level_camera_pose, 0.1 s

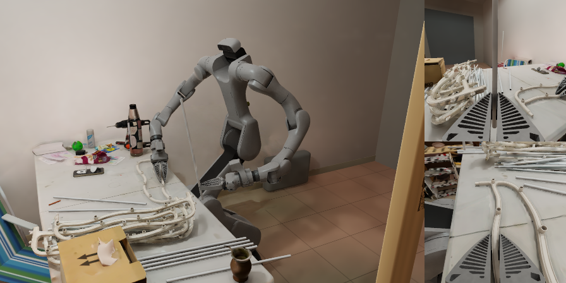R -281 922 1900, 18 71 -68, -96 0 -26, 15. L -47 792 1559, -98 22 0, -1 -3 100, 9. Base. Camera 941, 0 34 94, 100 0 0
R430731725518571432404500474015 L488698640402522500499497600009 B500500500

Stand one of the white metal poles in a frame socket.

R430731725518571432403500474008 L482698649401513508507498600000
